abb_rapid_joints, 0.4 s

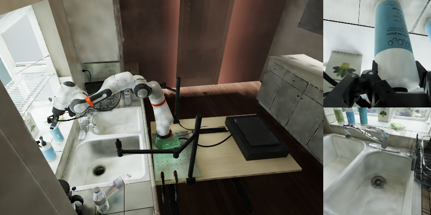R joints 15 16 -5 -90 2 139 -3, 766 149 256, 54 10 -83, -21 98 -1, 54. Camera 128 1158 1090, -8 -80 -59, -99 10 0
MoveAbsJ [15.2,15.7,-4.6,-90.1,1.8,139.5,-2.9], vmax, fine, tool0;
g_MoveTo 54.2;

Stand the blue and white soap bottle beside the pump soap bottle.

MoveAbsJ [15.7,17.9,-4.2,-88.7,2.1,142.8,-2.3], vmax, fine, tool0;
g_MoveTo 39.2;
